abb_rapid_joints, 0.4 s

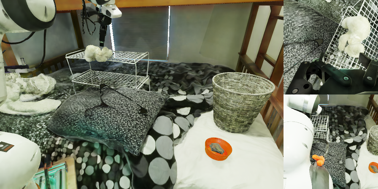R joints 53 19 -3 -75 21 104 62, 390 594 450, -15 36 -92, 32 90 30, 88. Camera 230 -347 621, 33 81 -49, 92 -40 -4
MoveAbsJ [52.7,18.6,-3.4,-75.3,21.5,104.2,62.4], vmax, fine, tool0;
g_MoveTo 87.7;

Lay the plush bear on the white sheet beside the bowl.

MoveAbsJ [54.7,26.3,-2.7,-61.3,21.8,98.5,74.1], vmax, fine, tool0;
g_MoveTo 88.2;
